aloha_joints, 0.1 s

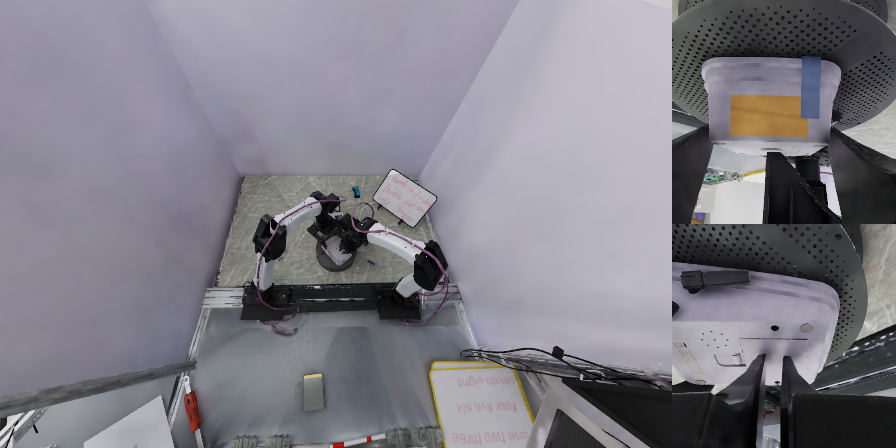R joints 48 89 67 -56 2 96, 192 -48 118, 15 13 -98, -73 -66 -20, 12. L joints -40 117 100 -76 12 -83, 242 9 120, -16 -13 -98, 67 -74 -1, 84. Camera -160 12 972, 50 -3 -87, 1 -100 3
[-0.702, 2.039, 1.739, -1.318, 0.207, -1.440, 0.87, 0.835, 1.557, 1.164, -0.977, 0.030, 1.670, 0.12]

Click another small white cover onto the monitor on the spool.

[-0.703, 2.091, 1.718, -1.319, 0.141, -1.452, 0.44, 0.835, 1.567, 1.155, -0.985, 0.042, 1.672, 0.12]
